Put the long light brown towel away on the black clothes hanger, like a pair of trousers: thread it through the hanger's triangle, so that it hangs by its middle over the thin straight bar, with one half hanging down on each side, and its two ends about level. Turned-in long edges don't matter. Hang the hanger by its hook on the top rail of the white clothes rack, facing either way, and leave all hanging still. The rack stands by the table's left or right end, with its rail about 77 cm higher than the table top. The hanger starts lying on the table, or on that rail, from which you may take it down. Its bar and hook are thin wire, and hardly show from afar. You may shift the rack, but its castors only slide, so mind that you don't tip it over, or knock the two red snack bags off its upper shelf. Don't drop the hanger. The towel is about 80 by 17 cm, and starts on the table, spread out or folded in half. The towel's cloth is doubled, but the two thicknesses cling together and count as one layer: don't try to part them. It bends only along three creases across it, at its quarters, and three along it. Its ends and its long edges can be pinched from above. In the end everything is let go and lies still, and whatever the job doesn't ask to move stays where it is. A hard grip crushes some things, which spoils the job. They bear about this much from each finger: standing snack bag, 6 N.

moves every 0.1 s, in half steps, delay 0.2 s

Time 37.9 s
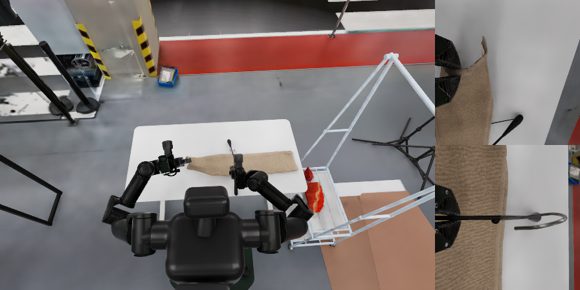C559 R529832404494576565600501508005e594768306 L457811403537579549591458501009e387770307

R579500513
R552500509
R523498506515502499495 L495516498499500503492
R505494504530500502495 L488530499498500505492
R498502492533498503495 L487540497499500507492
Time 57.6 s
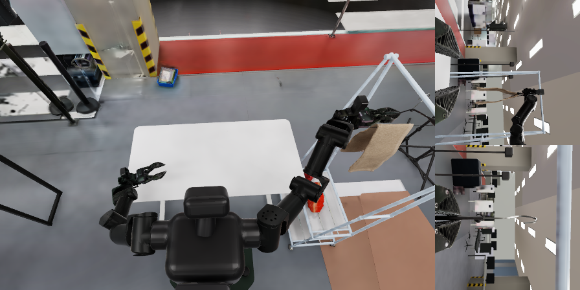C559 R700692402599486502502497400005e596736335 L427796385594474524524500403040e387773300

R503418496
R490426498
R481436498
R466464500
R451484501
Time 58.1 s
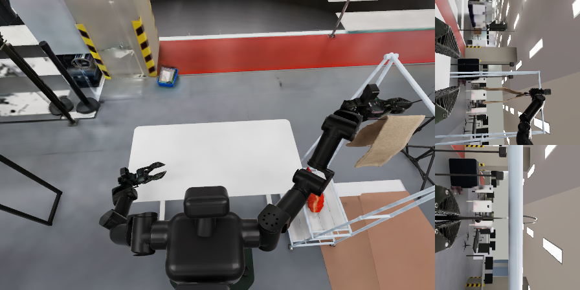C559 R700676401599486501501497400005e596727337 L427796385594474524524500403040e387773300

R454512506
R464528505
R481524503
R488522502
R488522499
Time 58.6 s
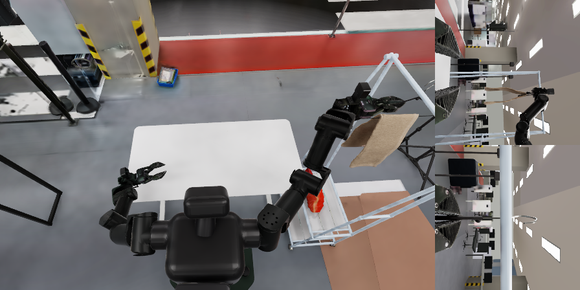C559 R690677401599485502501498400005e594731338 L427796385594474524524500403040e387773300

R488524502
R492518502
R494516501
R496516500
R496516502
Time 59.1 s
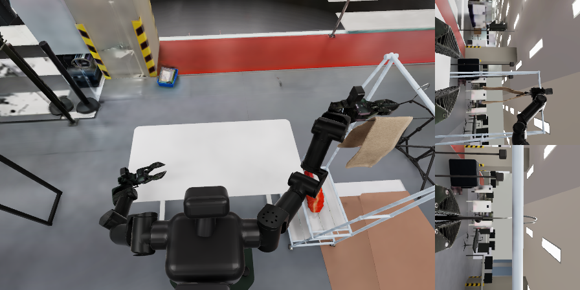C559 R688680401599485501501498400005e594735337 L427796385594474524524500403040e387773300

R496516502
R496514502
R498508501
hold
hold
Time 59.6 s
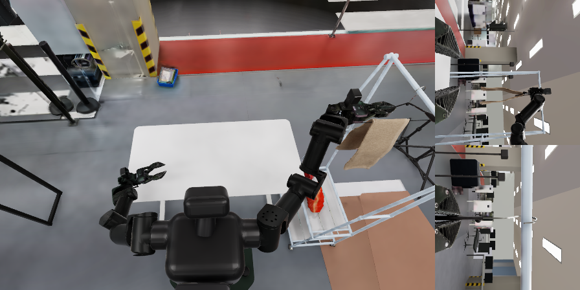C559 R688684401599485501501497400005e593738337 L427796385594474524524500403040e387773300

hold
hold
hold
hold
hold
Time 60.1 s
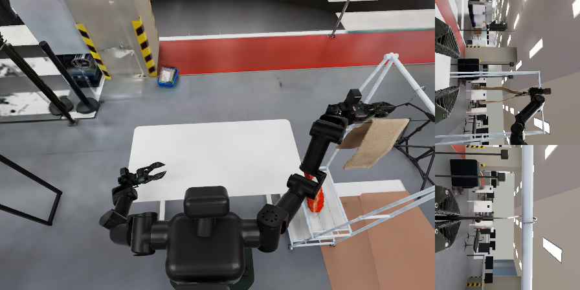C559 R688684401599485501501498400005e593738337 L427796385594474524524500403040e387773300

hold
hold
hold
hold
hold
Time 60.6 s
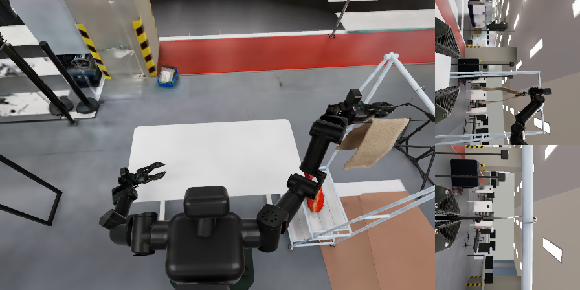C559 R688684401599485501501498400005e593738337 L427796385594474524524500403040e387773300

hold
hold
hold
hold
hold
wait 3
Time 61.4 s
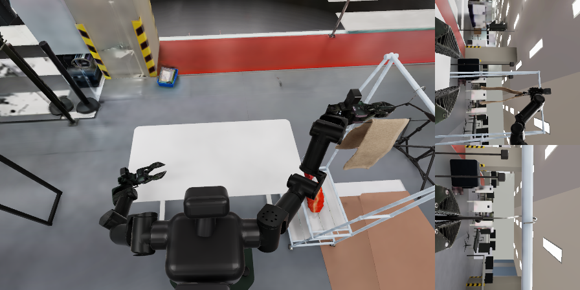C559 R688684401599485502501498400005e593738337 L427796385594474524524500403040e387773300

hold
hold
hold
hold
hold
hold
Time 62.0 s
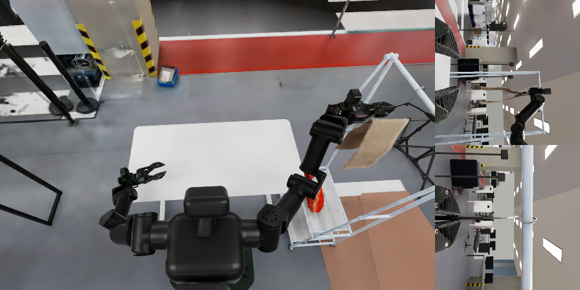C559 R688684401599485502501498400005e593738337 L427796385594474524524500403040e387773300

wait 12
R500500500500502500540
R500500500500502500540
R499502503497500499540
R499504503497500499524
R500502500500500500512
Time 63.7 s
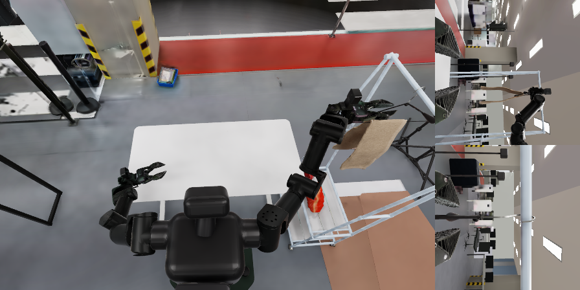C559 R687684401599485501501498400042e593738337 L427796385594474524524500403040e387773300

R502500499500500500505
hold
hold
hold
hold
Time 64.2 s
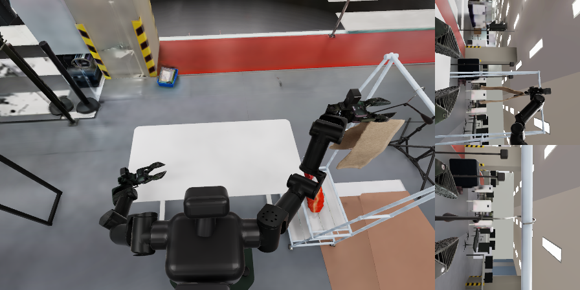C559 R687684401599485501501498400054e593738337 L427796385594474524524500403040e387773300

hold
hold
R470504499500500496500
R441508499501500493500
R425514503498500492500
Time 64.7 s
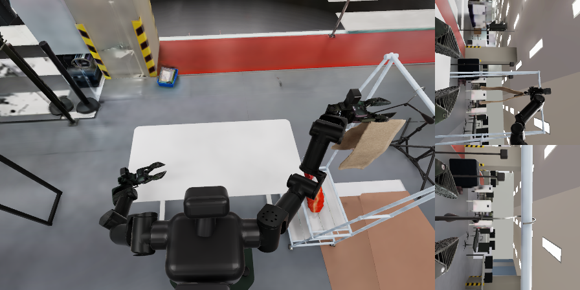C559 R687684401599484501501498400054e593739337 L427796385594474524524500403040e387773300

R452512502
R451510505500498496500
R435510500501500493500
R423514504500498491500
R449512506499498494500
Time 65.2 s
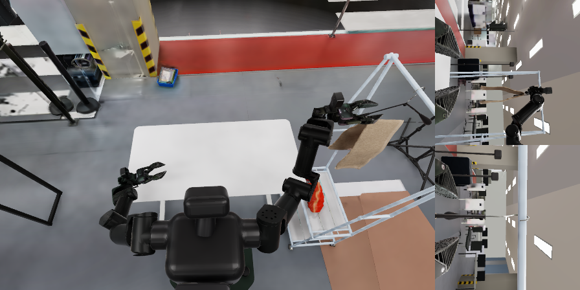C559 R672686400598479500500498400054e589747336 L427796385594474524524500403040e387773300

R452512502499498494500
R437514501501500493500
R429518505499498494500e463536499
R449514506497498495500e467528501
R460514505500498496500
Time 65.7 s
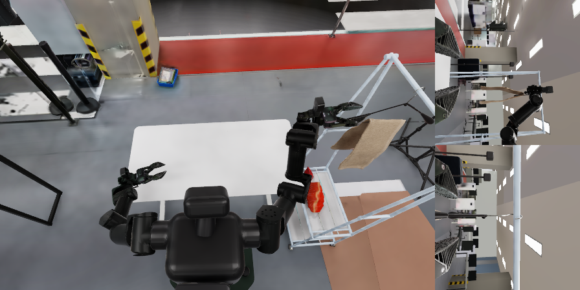C559 R656689400596471500500498400054e584755334 L427796385594474524524500403040e387773300

R462514501
R462512504501498497500
R470508502
R474508502498500496500
R478506500e476514501
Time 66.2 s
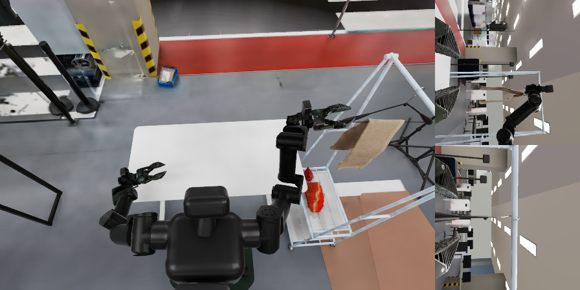C559 R648691400595469501500498400054e579759334 L427796385594474524524500403040e387773300

R481506503e474514502
R484508504500498500500
R486504498
R484506499
R488504502
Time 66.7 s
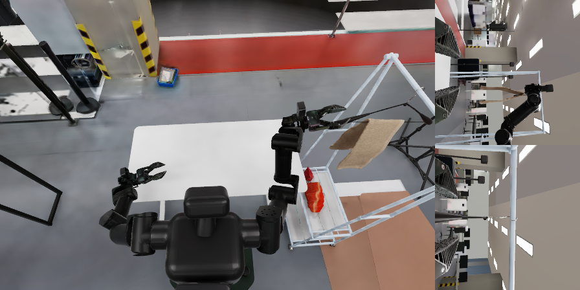C559 R643692400594467501500497400054e576762334 L427796385594474524524500403040e387773300

R494502501
hold
hold
hold
hold
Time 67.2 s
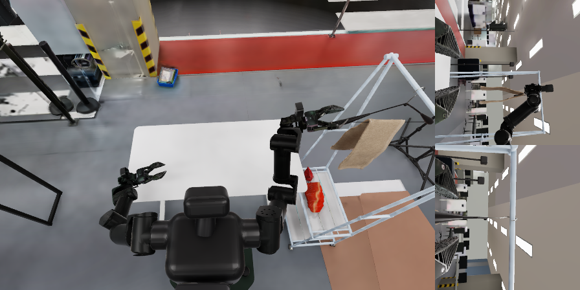C559 R642693400594467501501497400054e575763334 L427796385594474524524500403040e387773300

hold
hold
hold
hold
hold
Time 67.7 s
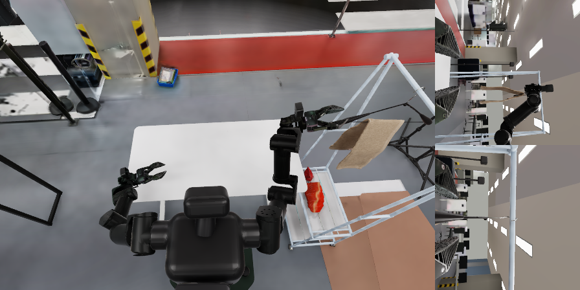C559 R642693400594467501501497400054e575763334 L427796385594474524524500403040e387773300

hold
hold
hold
hold
hold
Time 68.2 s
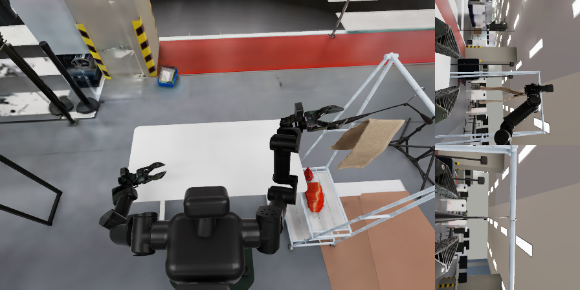C559 R642693400594467501501497400054e575763334 L427796385594474524524500403040e387773300

hold
hold
hold
hold
hold
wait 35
done
